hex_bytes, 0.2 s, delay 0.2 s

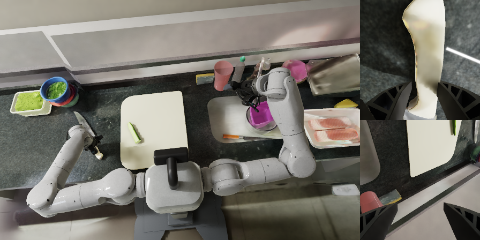R 223 817 593, -55 73 40, -82 -57 -9, 58. L -537 1192 456, -13 97 19, -83 0 -56, 39. Camera 1219, -1 88 47, 100 2 0

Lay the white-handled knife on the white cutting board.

80080080080080080058B8955D076D8327FE8CDFFF
